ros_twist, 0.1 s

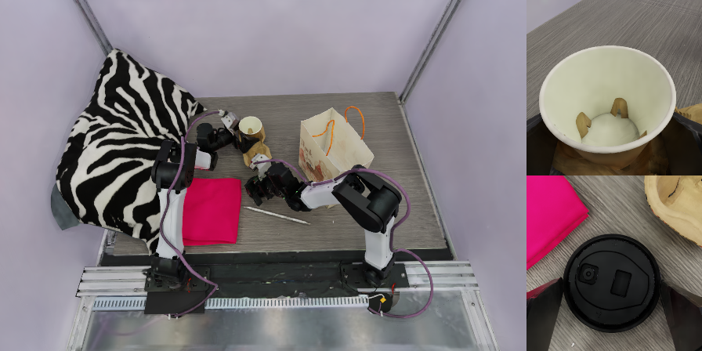R 320 48 27, 58 63 -53, 74 -67 1, 86. L 542 80 61, 52 -85 -1, -85 -52 0, 86. Camera -170 9 952, 50 2 -87, -1 -100 -3

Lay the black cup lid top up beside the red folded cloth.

right_twist: {linear: {x: -0.012, y: -0.008, z: 0.046}, angular: {x: -0.12, y: 0.08, z: 0.06}}
right_gripper: {position: 0.087}
left_twist: {linear: {x: -0.054, y: 0.095, z: 0.037}, angular: {x: 0.00, y: 0.02, z: 0.02}}
left_gripper: {position: 0.087}
